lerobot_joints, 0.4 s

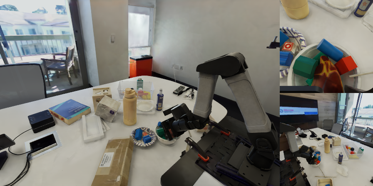R joints 6 127 32 48 15 8, 352 0 59, 69 -18 -70, -16 -98 10, 74. Camera 45 528 621, 66 -59 -46, -66 -75 3
{"j1.pos": 6.3, "j2.pos": 126.6, "j3.pos": 32.1, "j4.pos": 47.7, "j5.pos": 15.0, "j6.pos": 7.5, "grip.pos": 100}

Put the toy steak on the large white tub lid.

{"j1.pos": 6.2, "j2.pos": 126.6, "j3.pos": 31.6, "j4.pos": 48.9, "j5.pos": 15.0, "j6.pos": 7.5, "grip.pos": 100}
